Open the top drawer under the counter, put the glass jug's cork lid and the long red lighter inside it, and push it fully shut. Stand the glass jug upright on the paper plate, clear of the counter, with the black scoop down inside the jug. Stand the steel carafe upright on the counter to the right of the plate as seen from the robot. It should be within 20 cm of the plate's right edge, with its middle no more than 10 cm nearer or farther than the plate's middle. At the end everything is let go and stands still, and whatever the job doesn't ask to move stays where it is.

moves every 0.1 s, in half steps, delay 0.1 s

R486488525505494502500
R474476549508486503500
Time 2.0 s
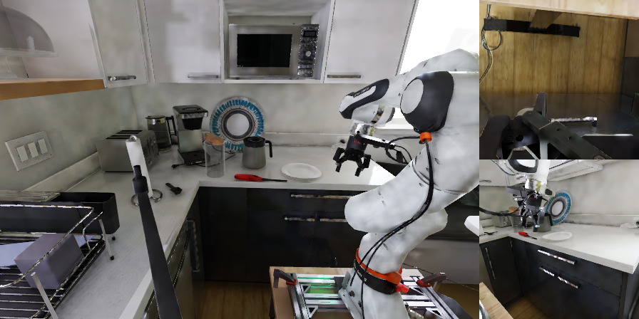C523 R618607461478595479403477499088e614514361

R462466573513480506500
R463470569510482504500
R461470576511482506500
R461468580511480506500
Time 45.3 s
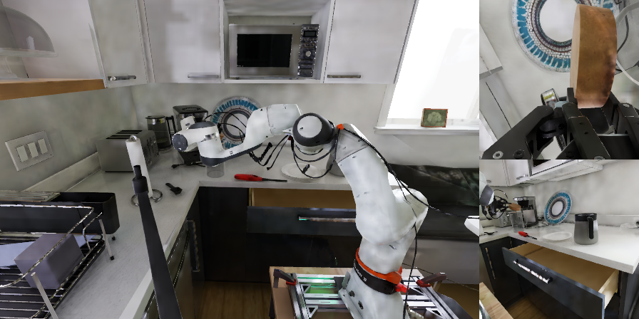C523 R457573530514513598458590494031e561551427

R502480488494500496490
R502496488494500496490
R502498488494500496490
R500498489494500496490
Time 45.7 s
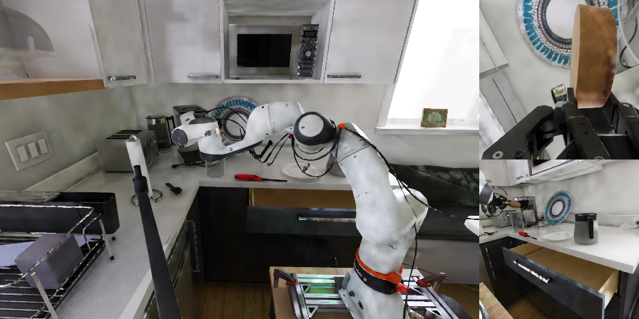C523 R457569530513512598458590494031e562550426

R501494491
R501492491
R500492496
R501496497
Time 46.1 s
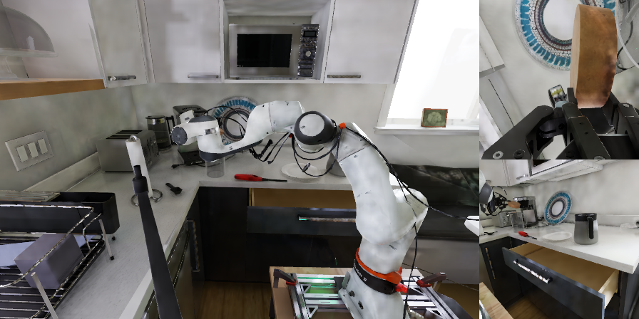C523 R457569529513515598459591492031e562549426

hold
hold
hold
hold
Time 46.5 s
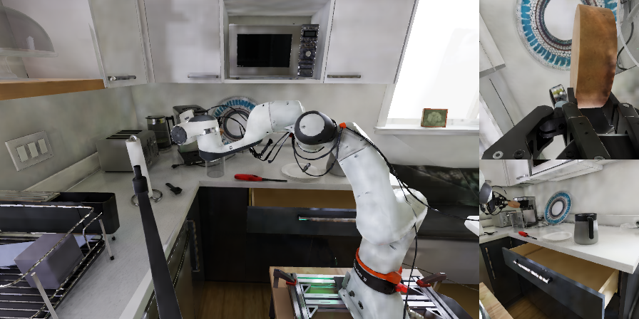C523 R457569529514515598459591492031e562549425

hold
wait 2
R529508497497506503490
R559514496491512506490
R588518493488518509490
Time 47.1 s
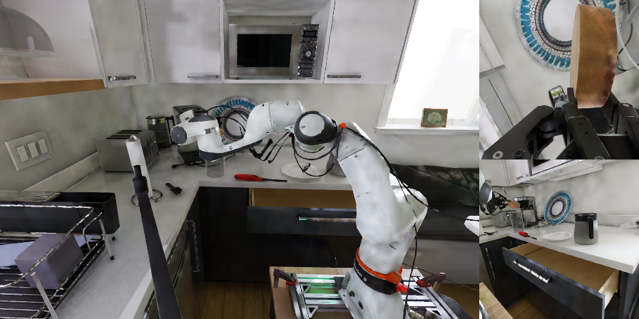C523 R458570529514516598459591491031e562548425

R585514492492516507490
R592514489492516507490
R598518482492518507490
R606520479490520508490
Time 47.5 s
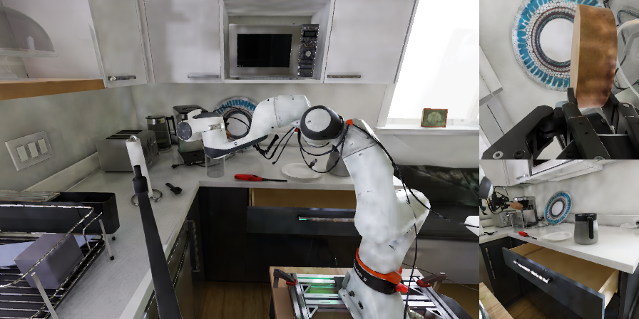C523 R469572530521523595455588489031e567544425

R589514480493516505490
R590514477493516505490
R594516475492518507490
R602520474490520508490
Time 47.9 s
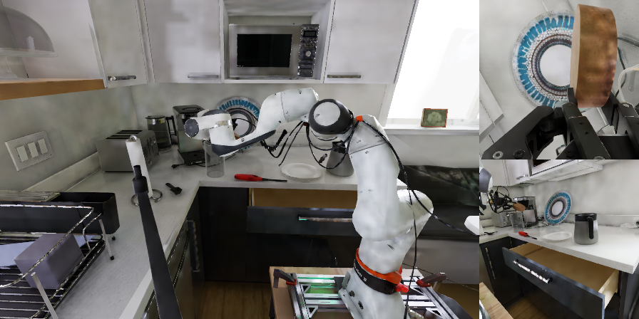C523 R482575529528529591451586487031e573538424

R585514477494516507490
R587512474494516507490
R588516471492516507490
R594518471492518507490
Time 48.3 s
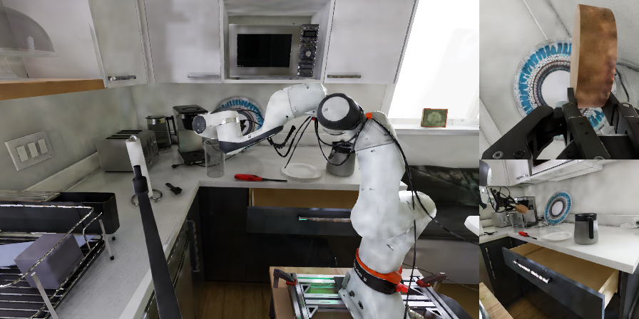C523 R494579528535536587447584487031e579533422

R578512475493514505490
R578514475494514507490
R579518473492514507490
R586520472492514507490
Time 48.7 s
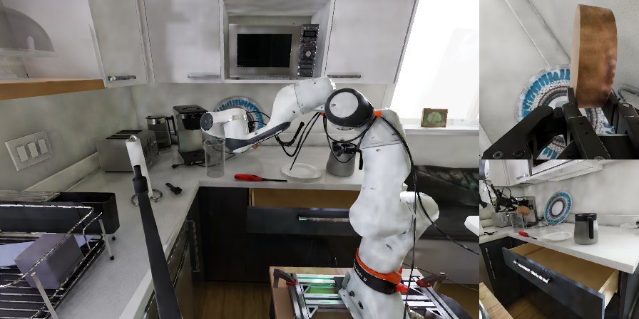C523 R507582526542542581443581488031e584528419

R570514476494510507490
R571514474494510507490
R574518470494510507490
R582522469492512507490
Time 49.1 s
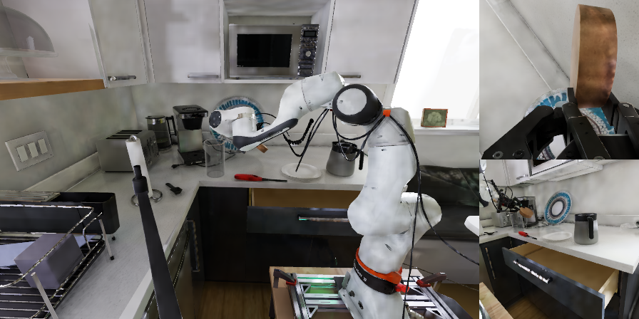C523 R520586524547548574439579488031e588525415

R567516473496510506490
R569516473496510506490
R572518469494510507490
R580522468492512507490
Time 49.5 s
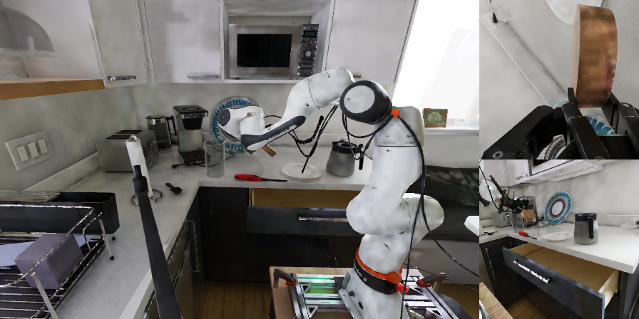C523 R531589522550553568436576488031e592521410

R567516473496510506490
R569516473495510504490
R572520469495510504490
R577524467493512505490
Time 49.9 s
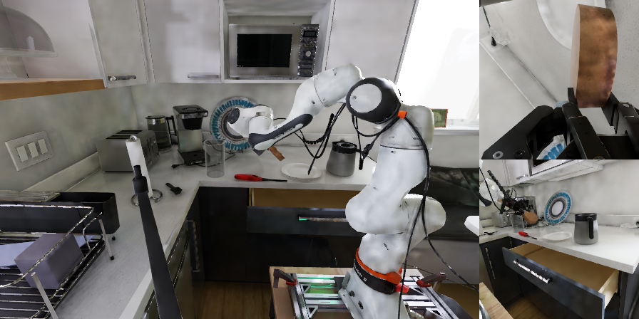C523 R543593519553559561432573489031e595518405

R564518472495508504490
R566518471494508502490
R567522469494508502490
R575526466493508503490
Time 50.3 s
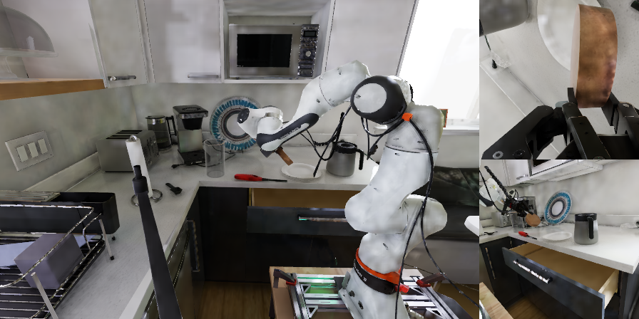C523 R554597516555563555429570492031e597516399

R562520471492506501490
R563520468492506501490
R565524468492506501490
R572528465490506502490
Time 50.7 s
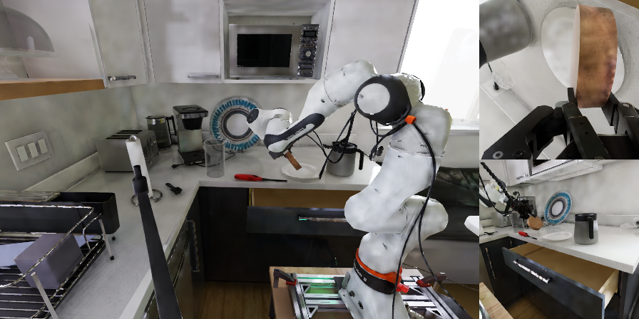C523 R566602513557567548426567495031e598515394

R559524470492502501490
R561524469492502501490
R564526466489504500490
R571530463489506500490
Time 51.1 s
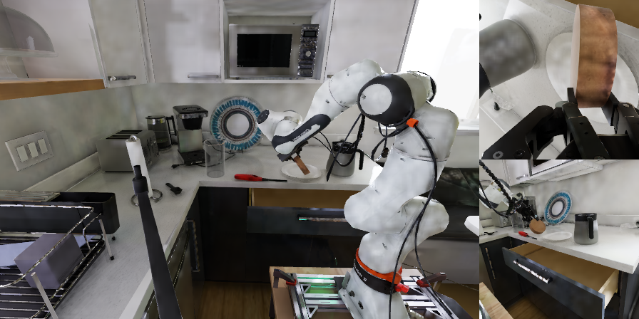C523 R577606510557571541423564497031e600514389

R556524469491504499490
R557526471492504501490
R561528469490504502490
R570532465488504503490
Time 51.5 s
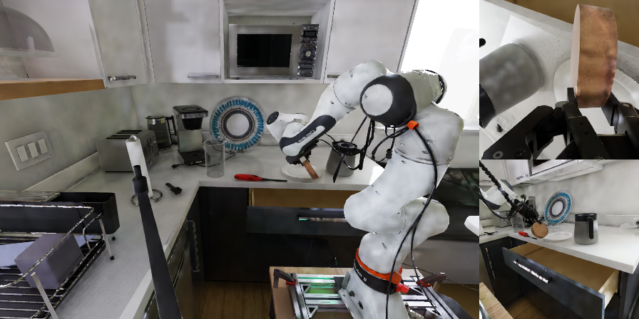C523 R588611506558574534421562500031e600513386

R557526471489502500490
R557528471489502500490
R559532470489502500490
R566538467487504501490
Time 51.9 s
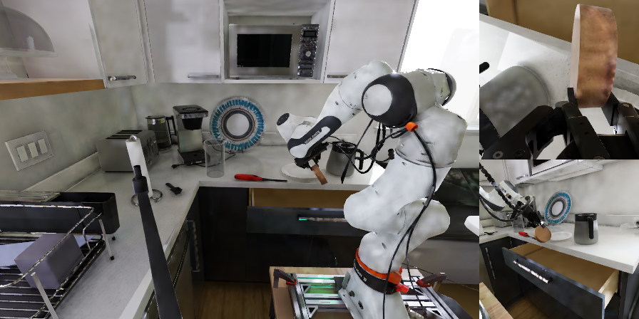C523 R599616502558577527420560502031e601513384

R553530472489502500490
R551540475489502500490
R547550477492500501490
R551560477490500502490
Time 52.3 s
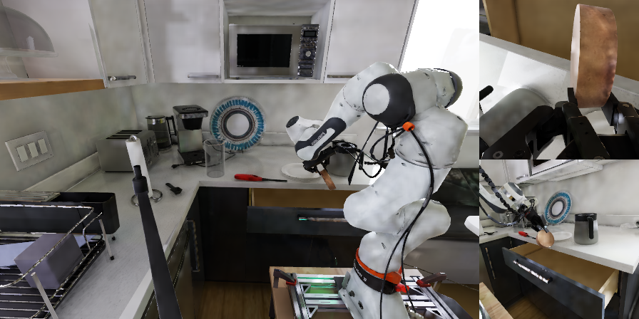C523 R609621498557579521418558504031e603513384

R538550483491498499490
R532560489493496499490
R526572496494494496490
R527588498494494496490
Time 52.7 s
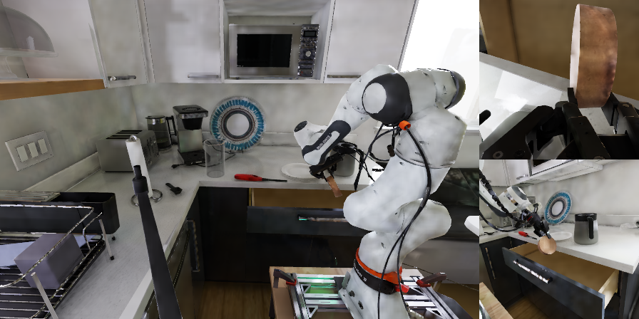C523 R617628495556581516417556506031e604513385

R518572501496496495490
R511578506497494497490
R508584510499494496490
R508594510499492496490
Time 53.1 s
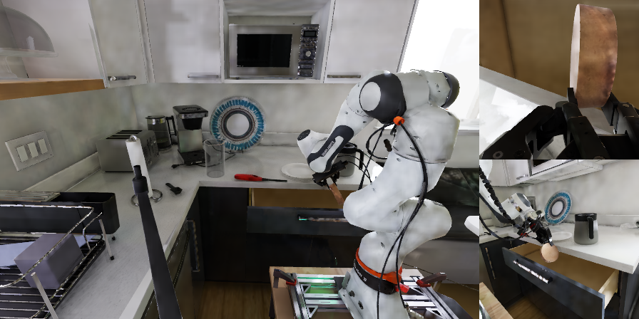C523 R621639493556582515417556506031e606513392

R507598508499494496490
R504592509499494496490
R501580513499494496490
R498566516499492498490
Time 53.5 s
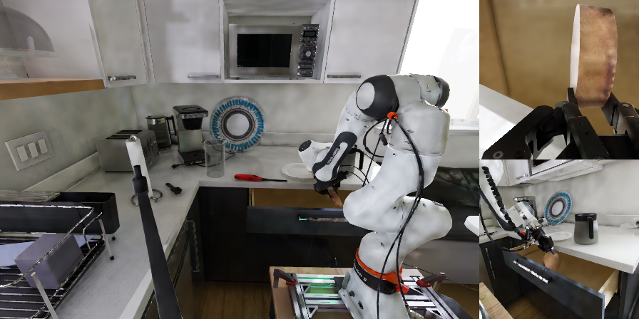C523 R624651492556581514417556506031e609515401

R495552519499492498490
R494540522501492497490
R489534522501492497490
R487530522501492497490
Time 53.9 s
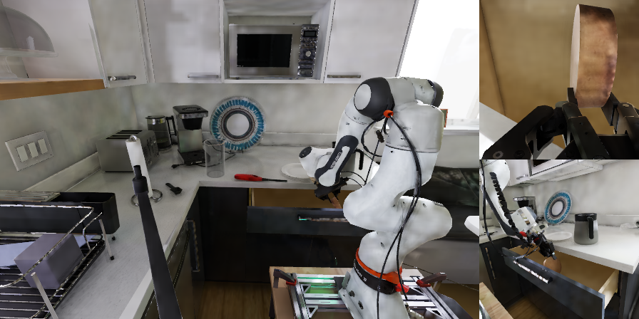C523 R626658492556582513417556505031e611517407

R487530520501492497490
R487528520501492497490
R487526520501492497490
R487524520501492497490
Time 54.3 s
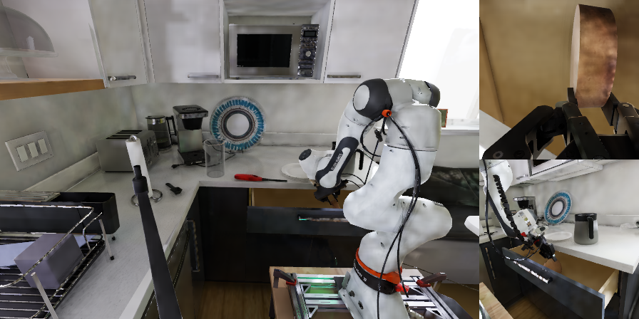C523 R626661492556581513418556505031e612518409

R487520520501492497490
R484518519501492497490
R484516519501492497539
R484512519501492497539
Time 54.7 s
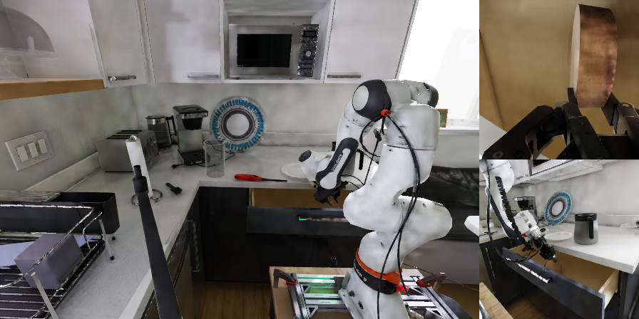C523 R626662492556582513418556506031e612519411

R486510519501492497539
R486510519501492497530
R485510517501492497521
R484510515501492497512
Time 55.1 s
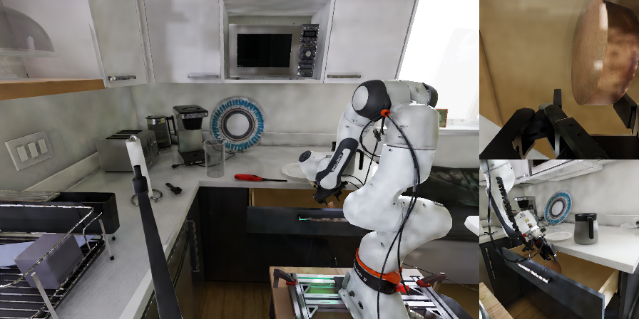C523 R626662493557581514418557505063e612519412

R487508510
R493504505
hold
R504498499
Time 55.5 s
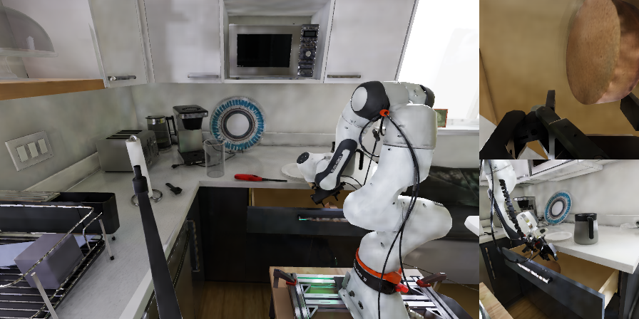C523 R624664495556581516418557503070e612520414

R506496498
R506496498
R506496498
R503496497
R503498497
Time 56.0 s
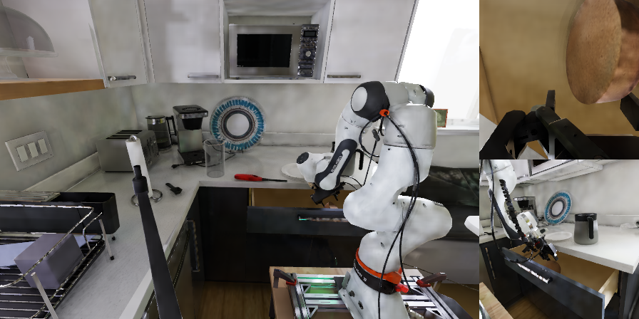C523 R624664495557581516418557503070e612520414

R501498497
hold
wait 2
R478494498
R454488499
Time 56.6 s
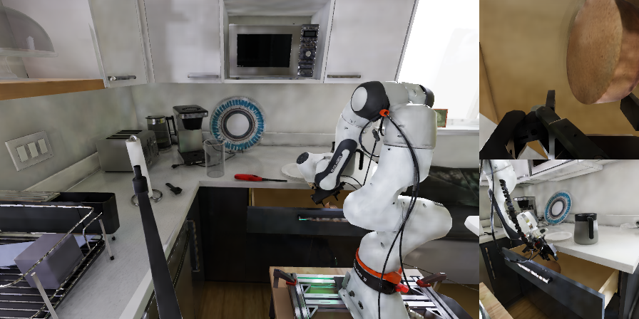C523 R624664495557581516418557503070e612520414

R437450499
R431412500
R435374500
R443348497
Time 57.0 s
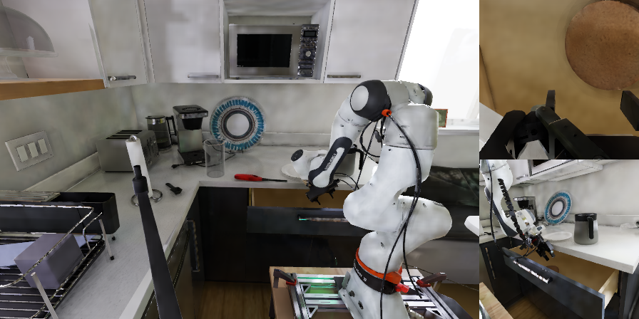C523 R616659495557581516418557504070e610519410

R442342500499496503500
R436344502500494504500
R413368515499490509500
R395390527499486513500
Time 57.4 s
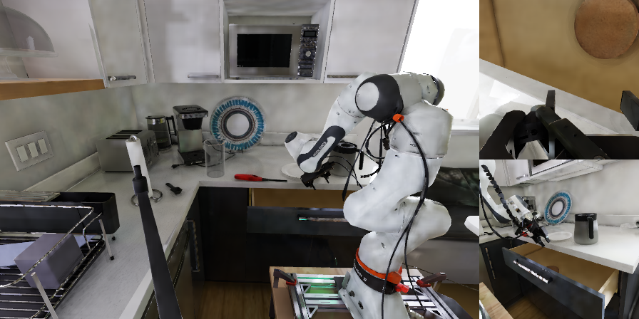C523 R607636497557580518418557504070e604514396

R392420532498484516495
R398442535498484516495
R406456535496486517500
R432472525494490513500
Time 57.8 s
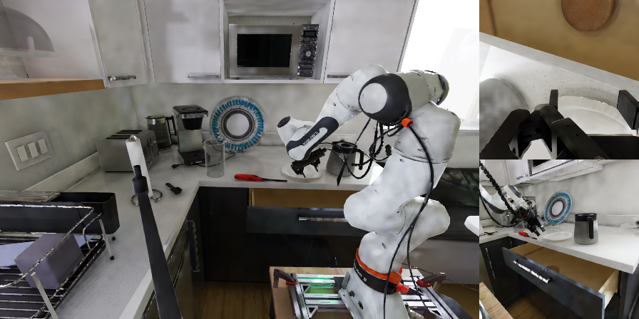C523 R593623502551583524415552500064e602513389

R431474527494490513500
R424476530494488513500
R411472536495486515500
R425480528494488513500
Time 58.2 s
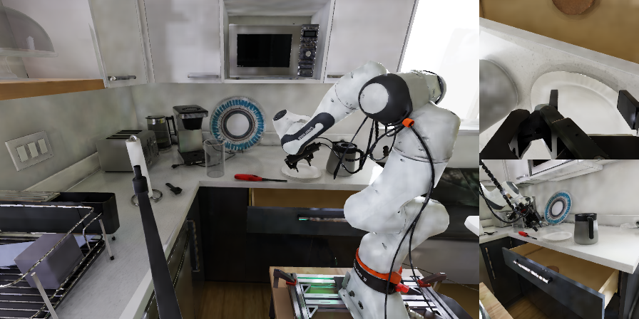C523 R584618506546584528413549496064e602513390

R424478530494488513500
R420476532493488516500
R409472536494486517500
R426478530493488514500
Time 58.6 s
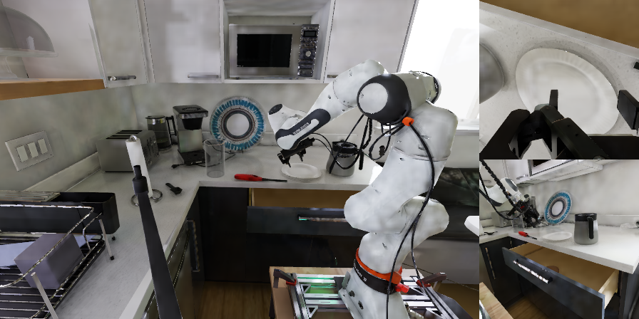C523 R574613511540586531411544492064e601514392

R421478529494488513494
R416478532495488515494
R406474535494486517495
R423482529493488514500
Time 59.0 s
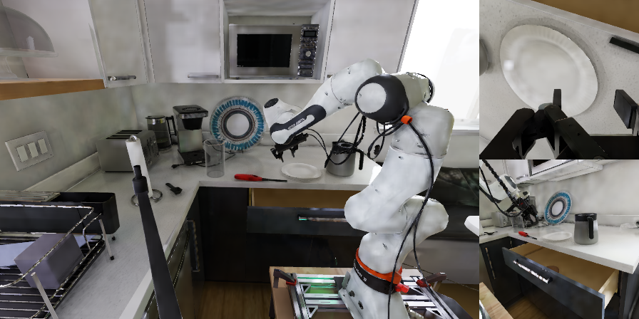C523 R564608515534587534409540489058e601514395

R421482529493486514500
R415480530495486515500
R405476532496484517500
R422482525495486515500
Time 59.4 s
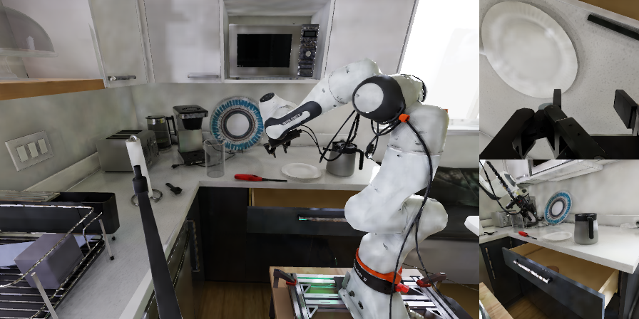C523 R554604519528589537408536484058e600515398

R418482526495486515495
R412482529496484517495
R401478533497482519500
R416486527496486517500
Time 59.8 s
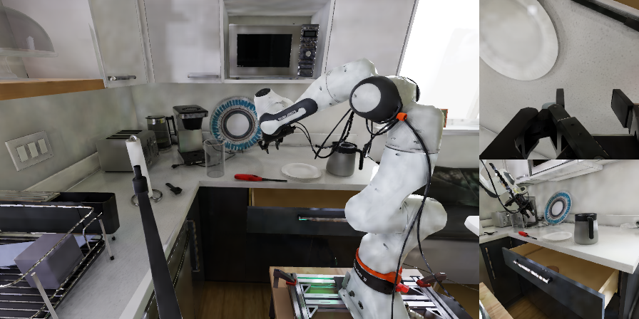C523 R544599522522589539407532479053e599516402

R412484529496484517500
R407484531497482519500
R397480533497480520500
R414486528497484519500
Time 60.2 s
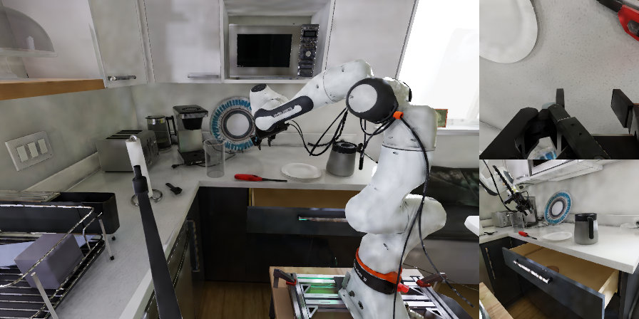C523 R533595525514590541407527474053e598518405

R412486529497484519495
R404484530497482519495
R394482532499480520500
R412488527499482518500
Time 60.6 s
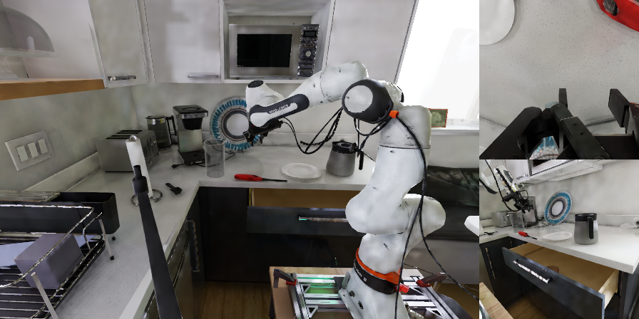C523 R522592528506590543407521469048e597520410

R410488527499482518500
R404486530499480520500
R393482530500478522500
R411488525499482518500
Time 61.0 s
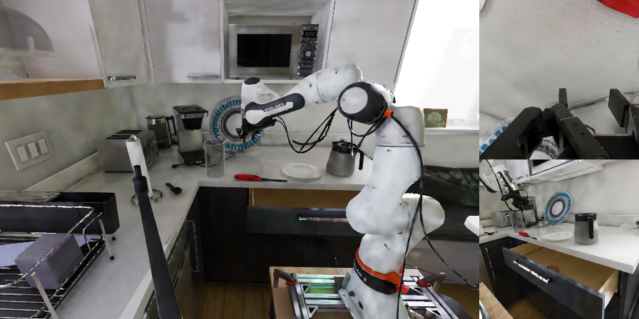C523 R511588530497589545408516463048e595522414

R409490526499482518494
R403488526499480520494
R396484526499478520495
R410490523499482518500
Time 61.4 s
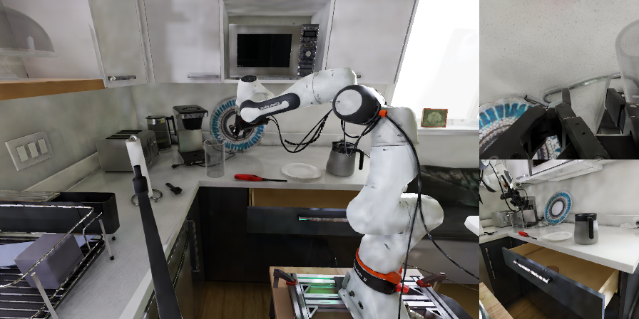C523 R500585532489588546410511457042e593525418

R418492522498484516500
R425494522500484515500
R431494521500484515500
R436496519499486513500
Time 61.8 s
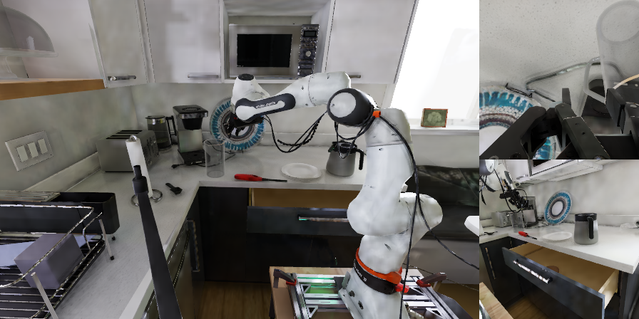C523 R490583534481587546412506452042e591528422

R444498516498488512500
R449500514499488509500
R456500513499490509500
R460502512499490509500
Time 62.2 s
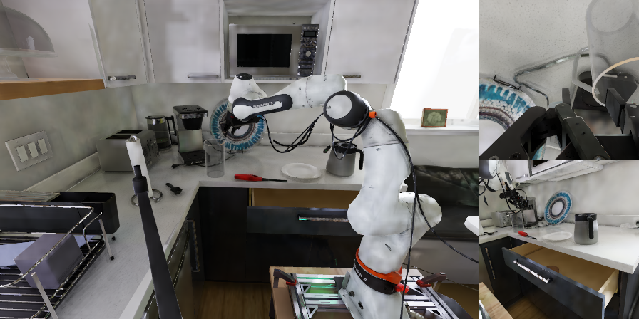C523 R485582535477586545414503450042e589531425

R460502514499490509500
R460502514499490509500
R466502512499490507500
R471504509499492507500
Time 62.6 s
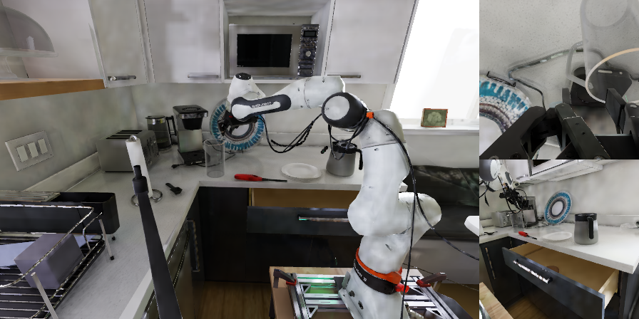C523 R482581536475585545414502448042e588532426

R475506508498492505500
R479506506498492505500
R479506506500492504500
R481508506498494505500
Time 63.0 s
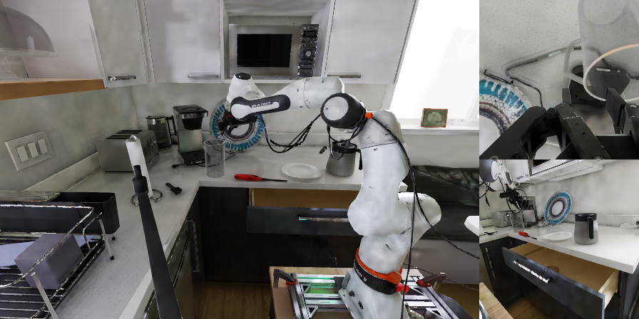C523 R481581536473585545415501447042e587533427

R483506507500496504500
R490506506
R496502506
hold
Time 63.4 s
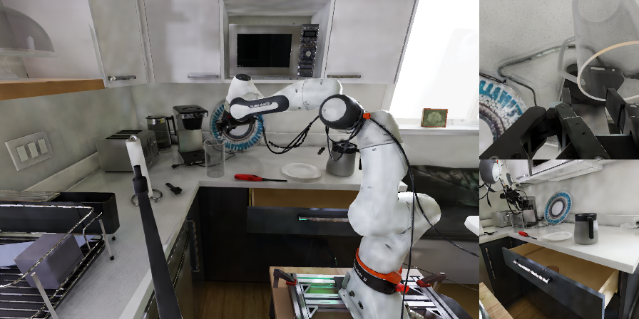C523 R479582536471585544416499445042e587534428

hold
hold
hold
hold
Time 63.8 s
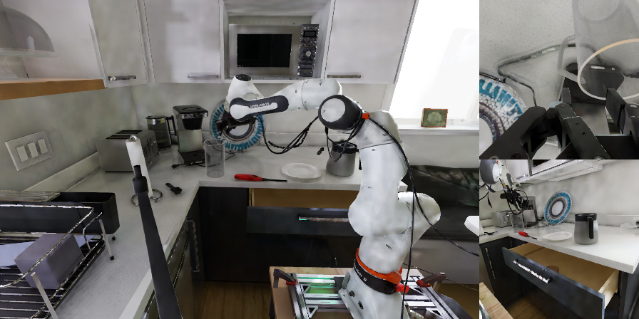C523 R479582537470585544416499445042e586534428

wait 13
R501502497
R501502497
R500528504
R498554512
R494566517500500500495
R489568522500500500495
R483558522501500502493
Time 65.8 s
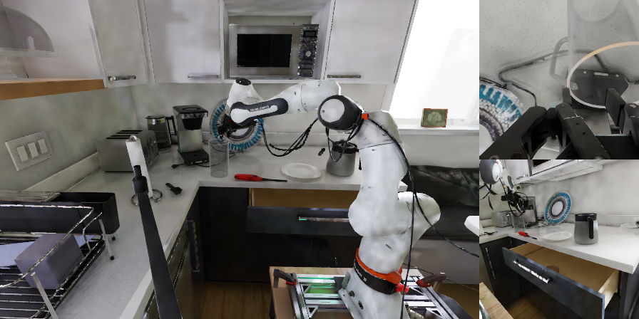C523 R480588538472585544416500445039e586534428

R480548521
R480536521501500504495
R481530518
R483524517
